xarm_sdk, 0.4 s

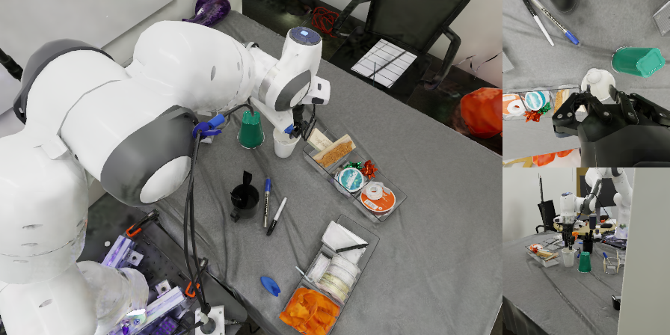R 651 -45 138, 0 0 -100, 26 96 -1, 46. Camera 182 -291 894, 35 29 -89, 64 -77 0
arm.set_servo_cartesian([651.4, -44.7, 137.7, -179.7, -0.1, 164.7])
arm.set_gripper_position(467)

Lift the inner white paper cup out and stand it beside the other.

arm.set_servo_cartesian([651.2, -45.8, 120.3, -179.9, 0.2, 164.8])
arm.set_gripper_position(471)
